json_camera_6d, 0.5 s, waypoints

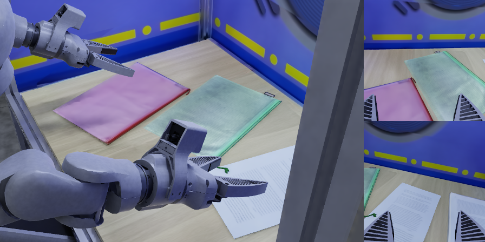R 103 98 829, 68 4 73, 68 34 -65, 100. L -160 -158 1203, 78 17 61, 44 54 -72, 118. Camera 788, 0 -79 -61
{"right": {"position": [0.103, 0.098, 0.829], "rotation": [0.274, -0.939, -0.210, 0.678, 0.343, -0.650], "gripper": 0.100}, "left": {"position": [-0.160, -0.158, 1.203], "rotation": [0.448, -0.827, -0.339, 0.445, 0.536, -0.718], "gripper": 0.118}}

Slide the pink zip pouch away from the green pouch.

{"right": {"position": [0.108, 0.119, 0.858], "rotation": [0.150, -0.987, 0.060, 0.877, 0.104, -0.469], "gripper": 0.078}, "left": {"position": [-0.190, -0.106, 1.217], "rotation": [0.580, -0.786, -0.213, 0.461, 0.533, -0.710], "gripper": 0.118}}
